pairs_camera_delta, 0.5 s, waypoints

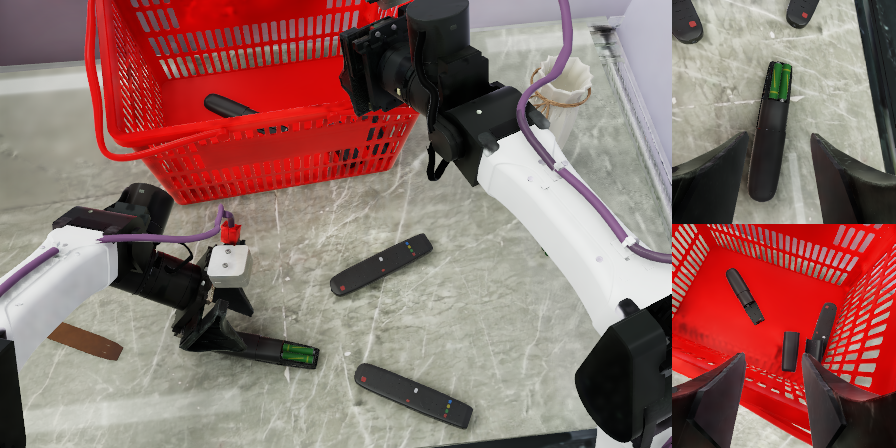R 32 -192 772, -49 -51 70, 85 -46 26, 46. L -120 130 809, 83 38 40, -3 76 -65, 55. Camera 870, 0 -44 -90

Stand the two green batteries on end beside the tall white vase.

R: position x=-23 y=+62 z=-46 rotation rx=+5.0 ry=-9.5 rz=-10.3 grip=+1 | L: position x=-6 y=+9 z=+4 rotation rx=-37.9 ry=-38.0 rz=-16.7 grip=-1
